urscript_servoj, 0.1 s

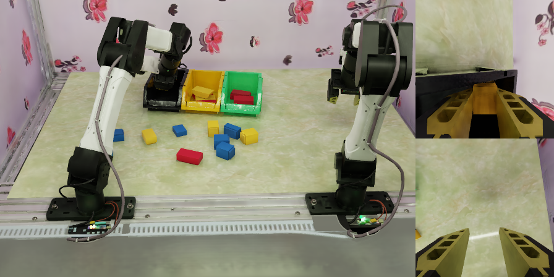R joints -10 75 56 -49 0 0, 291 -355 121, 37 -6 -93, -17 -98 0, 48. L joints -23 133 107 -31 -27 -102, 554 167 61, 61 25 -75, 79 -11 60, 30. Camera -835 50 748, 83 -2 -55, -2 -100 0
servoj([-0.1701, 1.3176, 0.9823, -0.8482, -0.0058, 0.0031]) # right
rq_move(125) # right
servoj([-0.3968, 2.3149, 1.8641, -0.5381, -0.4739, -1.7825]) # left
rq_move(173) # left

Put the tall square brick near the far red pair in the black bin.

rq_move(123) # right
servoj([-0.3964, 2.3654, 1.8746, -0.5372, -0.4651, -1.7768]) # left
rq_move(202) # left
